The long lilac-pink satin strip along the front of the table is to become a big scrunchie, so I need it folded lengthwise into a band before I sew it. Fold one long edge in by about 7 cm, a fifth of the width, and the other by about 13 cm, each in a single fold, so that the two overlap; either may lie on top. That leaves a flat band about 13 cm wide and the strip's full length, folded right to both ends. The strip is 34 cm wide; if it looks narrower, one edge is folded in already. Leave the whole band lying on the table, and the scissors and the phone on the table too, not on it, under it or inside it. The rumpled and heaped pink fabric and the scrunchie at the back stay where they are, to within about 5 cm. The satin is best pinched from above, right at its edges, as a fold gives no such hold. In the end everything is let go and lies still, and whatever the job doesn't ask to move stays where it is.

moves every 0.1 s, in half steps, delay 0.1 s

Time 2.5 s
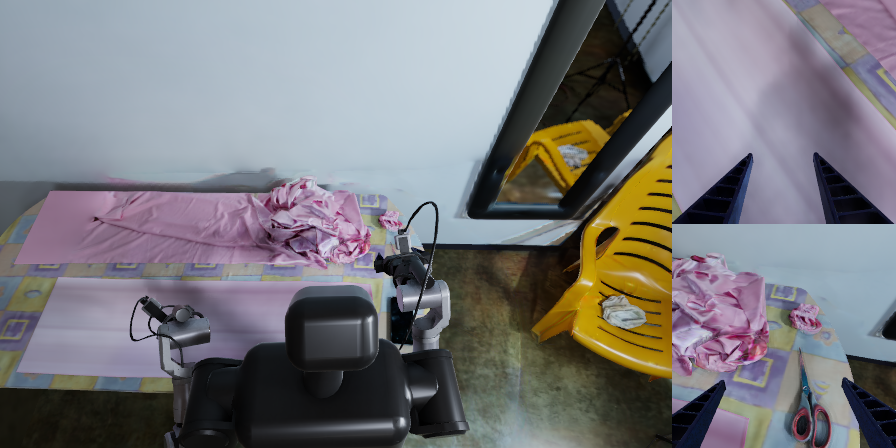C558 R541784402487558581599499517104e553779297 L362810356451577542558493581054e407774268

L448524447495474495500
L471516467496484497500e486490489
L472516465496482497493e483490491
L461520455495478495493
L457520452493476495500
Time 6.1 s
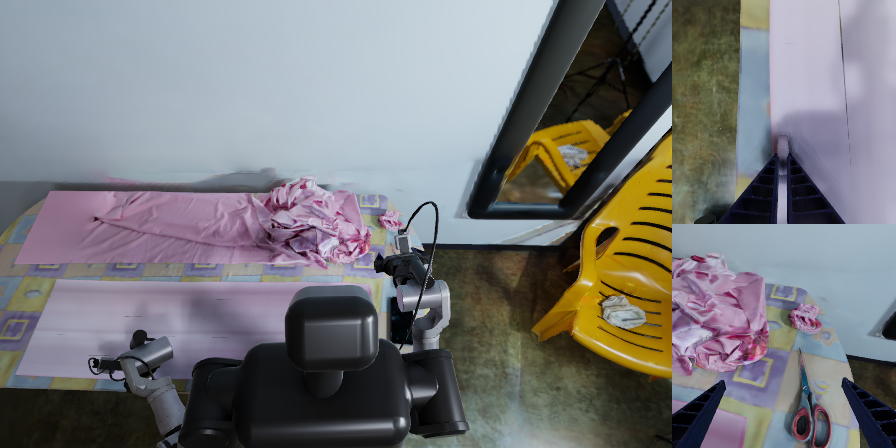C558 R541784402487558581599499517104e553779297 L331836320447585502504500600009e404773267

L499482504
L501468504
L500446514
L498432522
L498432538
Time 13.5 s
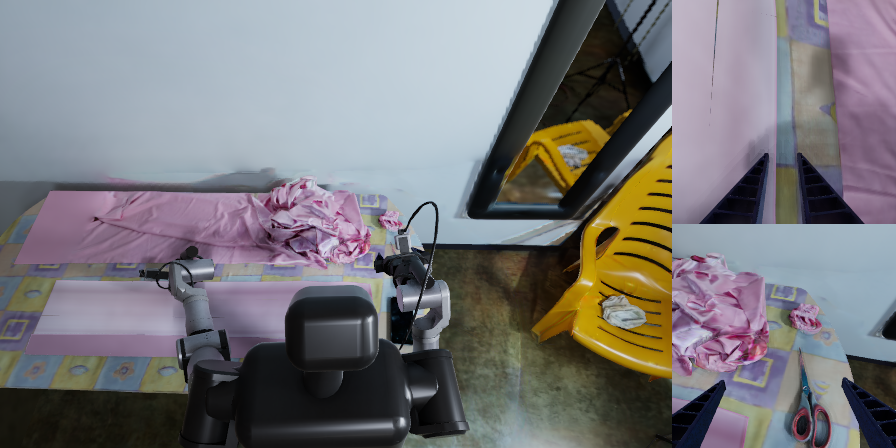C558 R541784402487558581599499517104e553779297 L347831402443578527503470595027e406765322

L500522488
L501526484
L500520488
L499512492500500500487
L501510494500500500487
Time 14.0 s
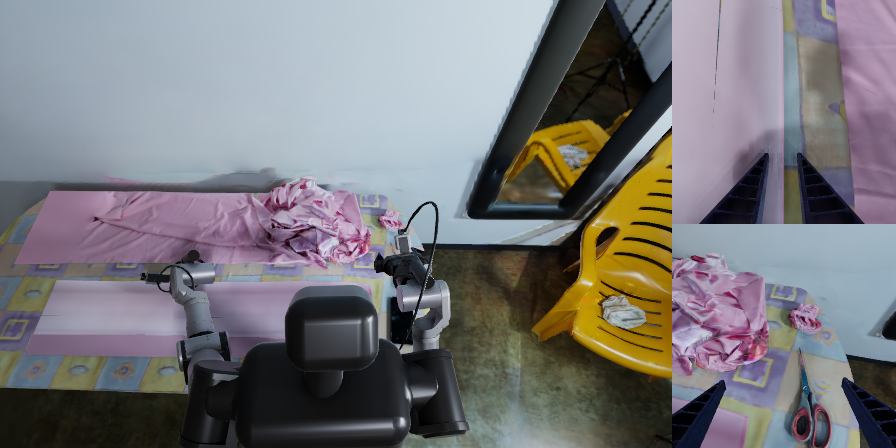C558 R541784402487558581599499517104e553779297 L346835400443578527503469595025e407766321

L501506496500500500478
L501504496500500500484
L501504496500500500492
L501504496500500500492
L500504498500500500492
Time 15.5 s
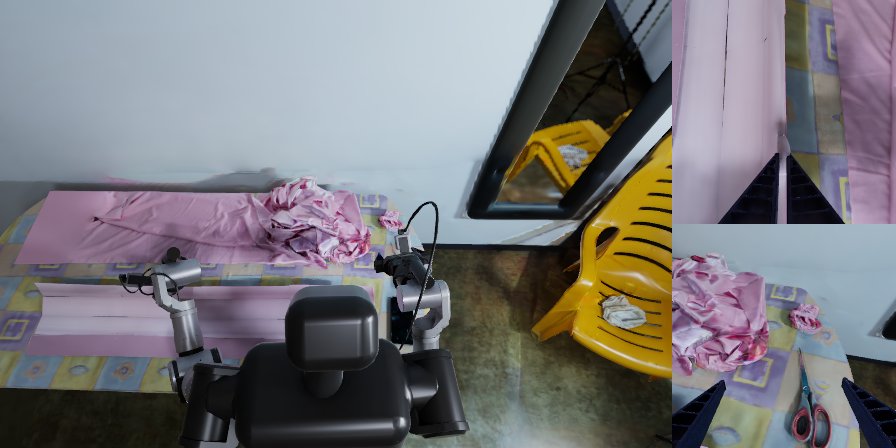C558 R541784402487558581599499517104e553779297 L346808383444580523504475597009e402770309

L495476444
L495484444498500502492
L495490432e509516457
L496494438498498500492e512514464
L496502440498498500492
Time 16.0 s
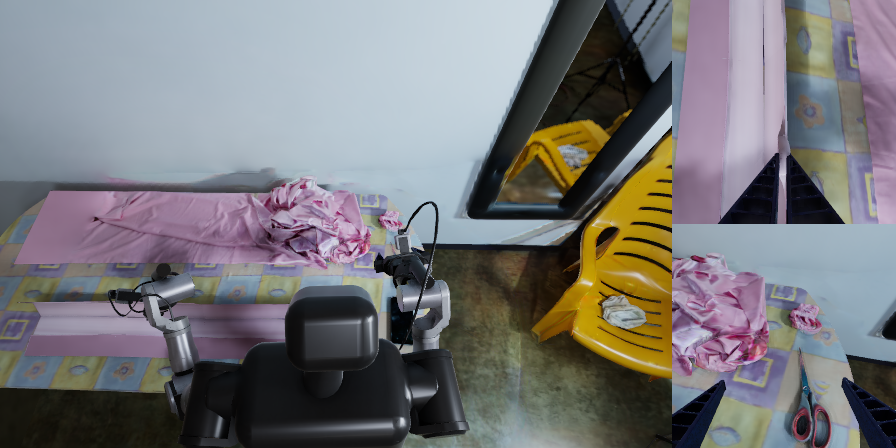C558 R541784402487558581599499517104e553779297 L346803368443580521504478597009e402773298

L495510434496500499492
L496514438
L497520445498500502492
L498530441496500501492
L497528447
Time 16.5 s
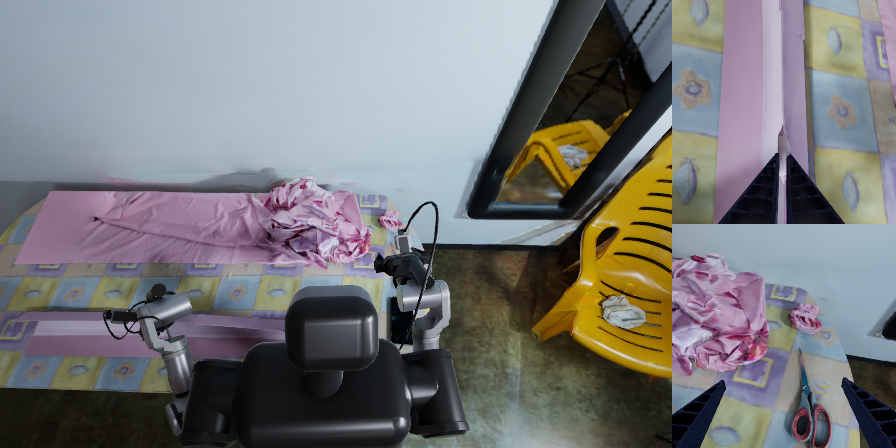C558 R541784402487558581599499517104e553779297 L345807353443580518504480598009e404775286

L496534453
L496546453498500500492
L498544455
L498548465496500499492e501494458
L499554469e497490459
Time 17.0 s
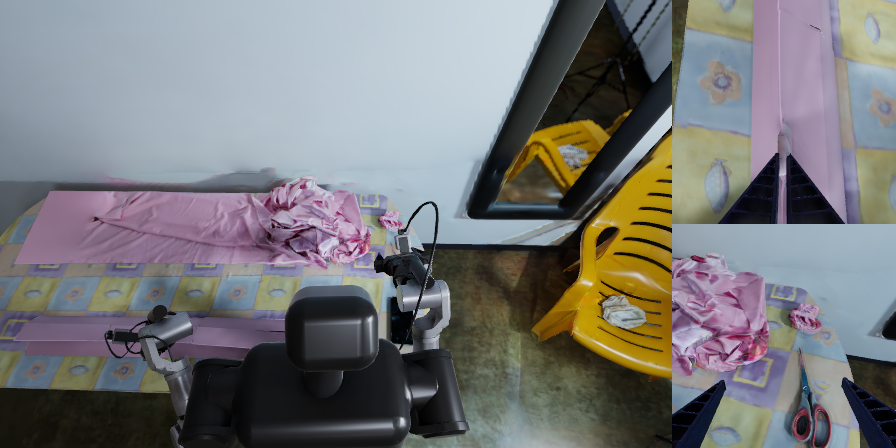C558 R541784402487558581599499517104e553779297 L344818341443581517503482598009e409777274

L499552471494500501492
L501528484
L501524492
L499528496e486492485
L501530492e482490485
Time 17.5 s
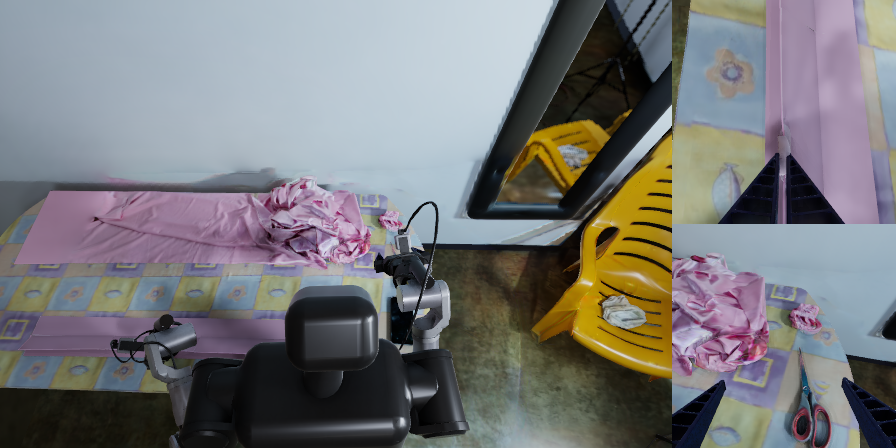C558 R541784402487558581599499517104e553779297 L344826337443581515503484599009e409776269

L499524494
L499520496498502500492
L499514496
L501514496
L501514496e487492496
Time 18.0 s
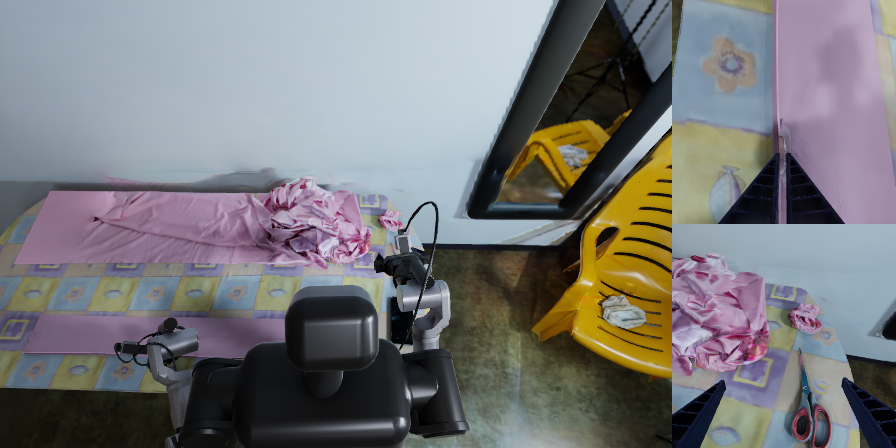C558 R541784402487558581599499517104e553779297 L344831337443581515504485599009e408774267

L501514496498500500492e483492495
L499512496
L500508498
hold
hold
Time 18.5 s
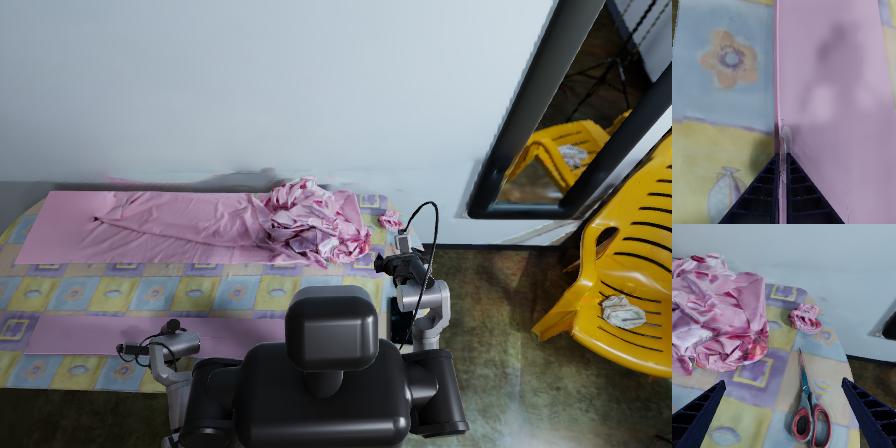C558 R541784402487558581599499517104e553779297 L344834336443581514504486599009e406774266

hold
L498500500500498500526
L498500500500498500526
L500498502500500500519
hold
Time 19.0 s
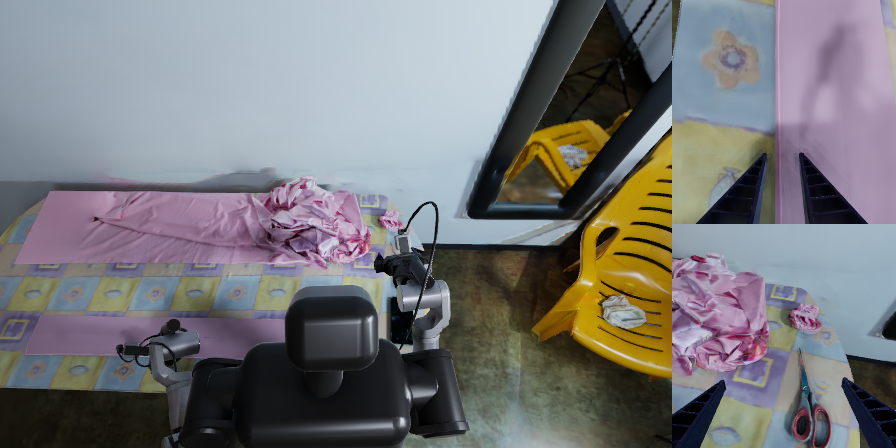C558 R541784402487558581599499517104e553779297 L344834336443581514504486599033e406774266

hold
hold
hold
L498482500
L496466499
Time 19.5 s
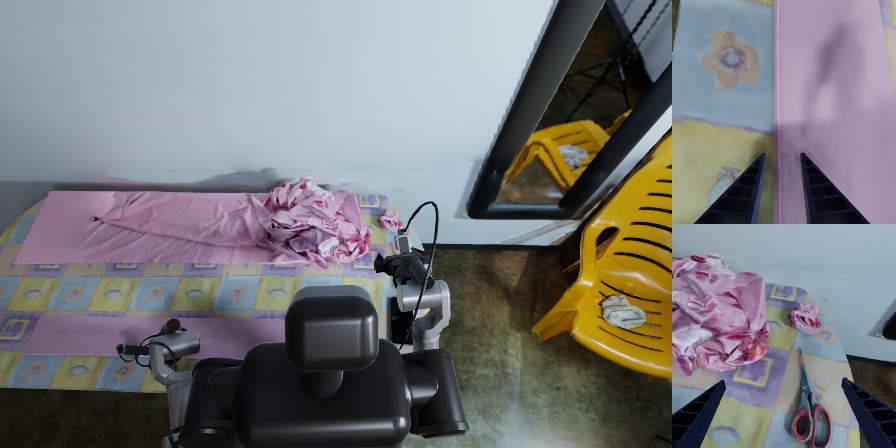C558 R541784402487558581599499517104e553779297 L344833336443581513504486599033e405773266

L490442500500500500510
L488430498500500500510
L486422502502500502510
L489424502500500502506
L493454503
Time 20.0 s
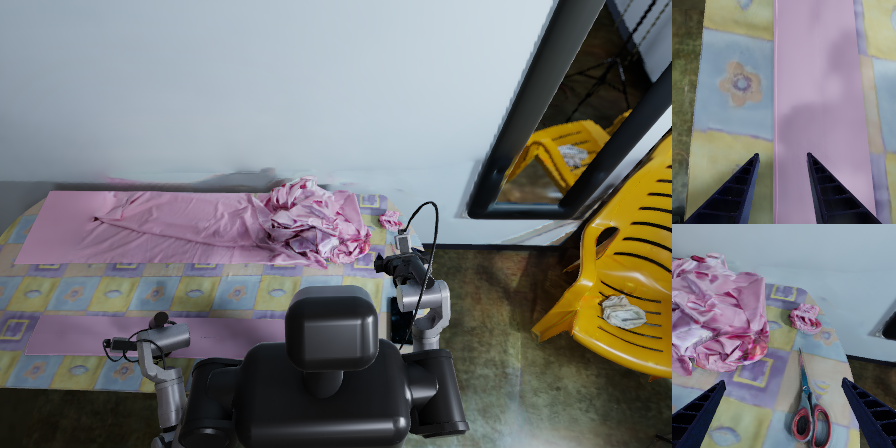C558 R541784402487558581599499517104e553779297 L342818336443581513503487599045e401771266

L497484504
hold
hold
hold
hold
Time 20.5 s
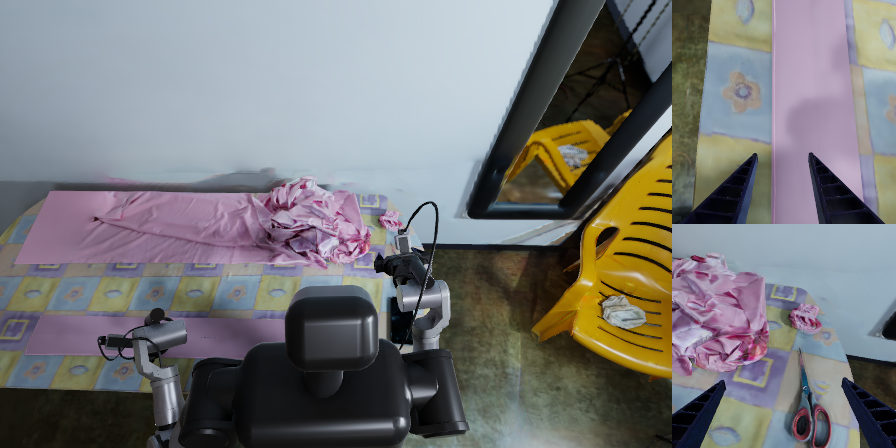C558 R541784402487558581599499517104e553779297 L342814336443581513504486599047e399770267

hold
hold
hold
hold
hold
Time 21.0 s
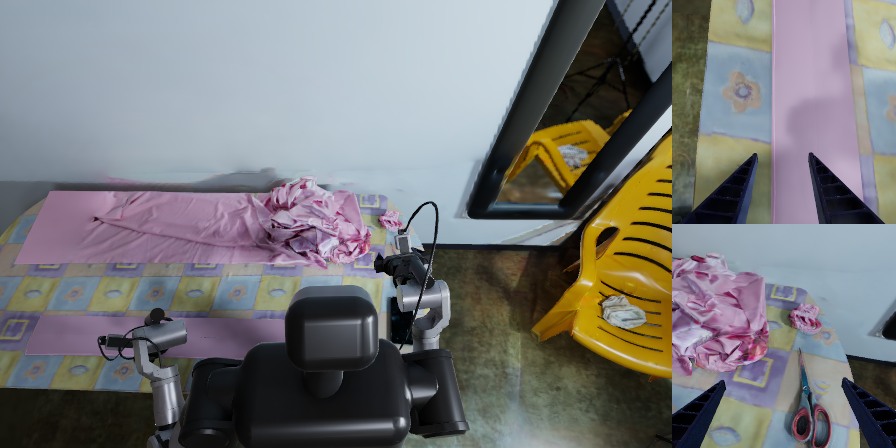C558 R541784402487558581599499517104e553779297 L342814336443581513504486599047e399770267

hold
hold
hold
hold
hold
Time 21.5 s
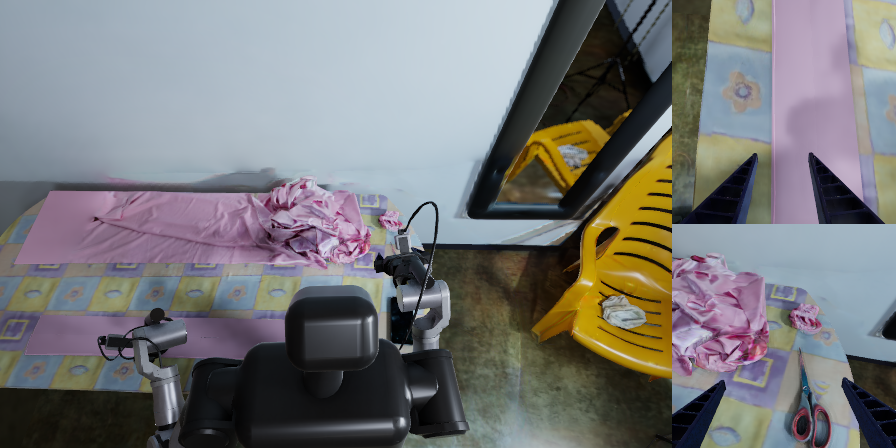C558 R541784402487558581599499517104e553779297 L342814336443581513504486599047e399770267

done
